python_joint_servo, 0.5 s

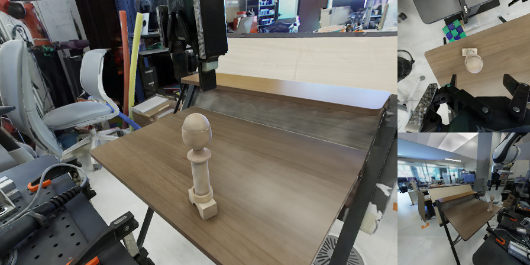R joints -12 3 -4 -132 1 136 -1, 502 -143 245, 1 1 -100, 27 96 2, 88. Camera 298 -390 326, 57 69 -45, 74 -67 -9
arm.servo_j([-0.206, 0.055, -0.077, -2.297, 0.010, 2.374, -0.015])
arm.gripper.move(0.088)

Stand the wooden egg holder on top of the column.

arm.servo_j([-0.205, 0.050, -0.078, -2.297, -0.006, 2.357, -0.003])
